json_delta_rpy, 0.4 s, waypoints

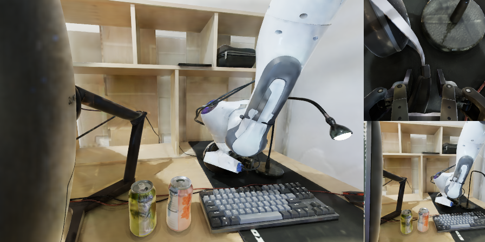R 671 29 33, 25 -55 -80, -88 -48 5, 41. Camera 126 381 338, 97 -16 -16, -16 -99 0

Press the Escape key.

{"arm": {"position": {"x": -5.0, "y": 6.9, "z": 12.0}, "rotation": {"roll": 0.5, "pitch": 0.1, "yaw": -0.4}, "grip": 0.45}}
